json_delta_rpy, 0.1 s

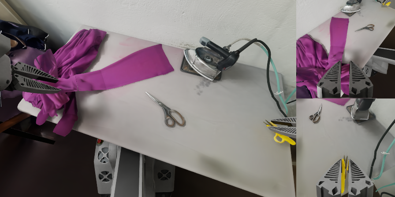R 163 -593 58, 29 31 -91, 74 -67 0, 26. L 294 243 169, 17 -38 -91, -91 -42 0, 35. Base. Camera 75 -72 552, 39 -2 -92, -2 -100 2

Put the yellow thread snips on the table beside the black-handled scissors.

{"right": {"grip": 0.00}, "left": {"grip": 0.30}}
